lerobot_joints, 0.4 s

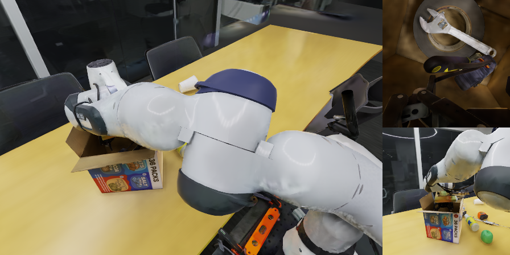R joints 63 56 -60 -91 52 117 8, 661 204 146, 1 0 -100, 31 95 0, 90. Camera 57 422 780, 54 -51 -67, -69 -73 0
{"j1.pos": 62.8, "j2.pos": 56.3, "j3.pos": -60.1, "j4.pos": -90.7, "j5.pos": 51.9, "j6.pos": 116.6, "j7.pos": 7.9, "grip.pos": 100}

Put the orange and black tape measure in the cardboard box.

{"j1.pos": 65.4, "j2.pos": 48.5, "j3.pos": -67.9, "j4.pos": -86.1, "j5.pos": 44.4, "j6.pos": 104.6, "j7.pos": 12.1, "grip.pos": 100}
